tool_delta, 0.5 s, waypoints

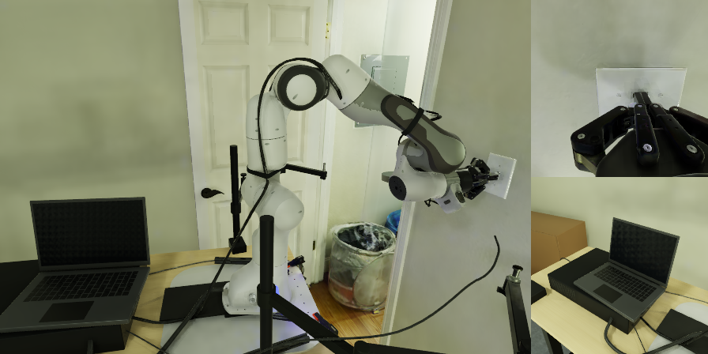R 689 332 895, 96 1 29, 1 -100 0, 0. Camera 643, 0 35 94, 100 0 0

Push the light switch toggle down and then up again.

R501500476498501499500
